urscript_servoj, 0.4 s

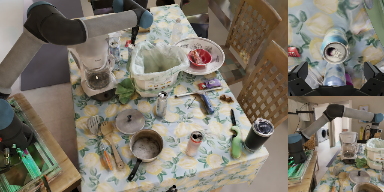R joints -181 -36 47 -94 -83 45, 802 146 186, -12 13 -98, -73 -69 0, 85. Camera 69 -816 1141, 41 48 -78, 77 -64 0
servoj([-3.1663, -0.6222, 0.8206, -1.6467, -1.4443, 0.7823])
rq_move(0)

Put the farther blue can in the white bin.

servoj([-3.1570, -0.6190, 0.8474, -1.6735, -1.4475, 0.7564])
